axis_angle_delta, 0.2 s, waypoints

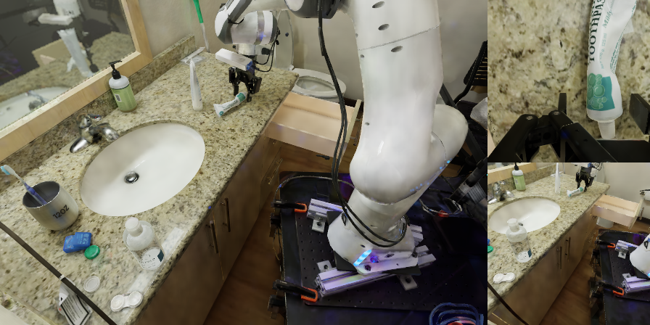R 539 331 25, -13 10 -99, 62 79 -1, 66. Camera -356 276 608, 68 4 -73, 6 -100 0

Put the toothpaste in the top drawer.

position: 0.4 0.3 -0.7; rotation: 0.38 0.22 0.90 1.1; gripper: 6.6
